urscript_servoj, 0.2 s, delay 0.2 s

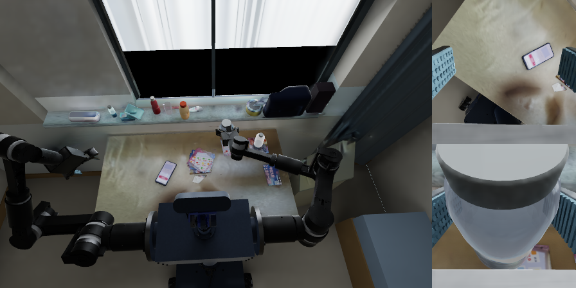R joints -15 64 -90 20 61 78, 649 -135 230, 84 7 -54, 8 -100 0, 68. L joints -57 0 -107 76 -126 117, 301 485 499, 32 -1 -95, 61 -76 21, 84. Camera -133 -28 1413, 49 -3 -87, -5 -100 1
servoj([-0.2544, 1.1124, -1.5689, 0.3575, 1.0653, 1.3676]) # right
rq_move(50) # right
servoj([-0.9894, 0.0067, -1.8673, 1.3193, -2.1984, 2.0481]) # left
rq_move(0) # left

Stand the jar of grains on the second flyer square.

servoj([-0.4823, 1.0489, -1.5478, 0.1073, 0.9587, 1.4686]) # right
rq_move(62) # right
servoj([-0.9874, -0.0002, -1.8741, 1.3193, -2.1986, 2.0473]) # left
